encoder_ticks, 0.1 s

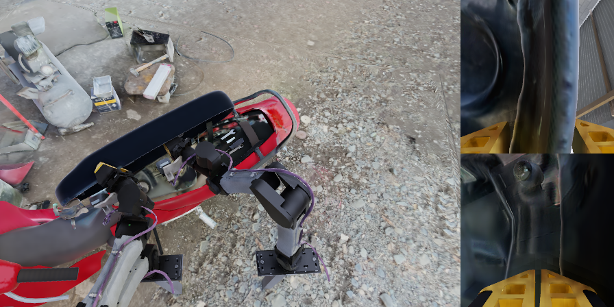R joints 46 103 54 51 -9 -89, 344 165 833, 57 82 4, -2 -4 100, 0. L joints -8 35 13 31 -53 -108, 242 328 852, 70 70 9, -36 24 90, 39. Camera -171 -18 1530, 55 -4 -83, -5 -100 1
2570,3218,2663,2632,1943,1032,0,1955,2445,2194,2398,1445,817,39

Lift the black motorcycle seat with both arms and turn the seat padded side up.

2569,3220,2666,2646,1943,1031,0,1958,2485,2172,2422,1444,877,0
